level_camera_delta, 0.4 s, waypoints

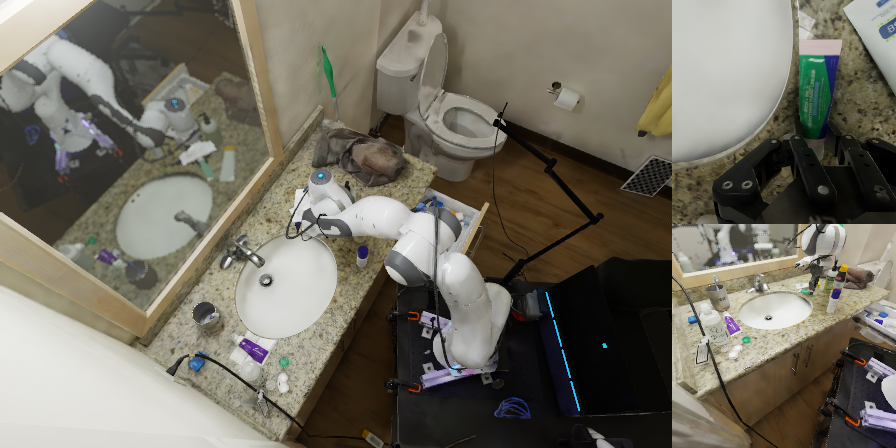R -56 1469 753, 0 100 -1, 8 1 100, 29. Camera 1484, -1 89 46, 100 1 0

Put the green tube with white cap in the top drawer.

R499501502500500500471
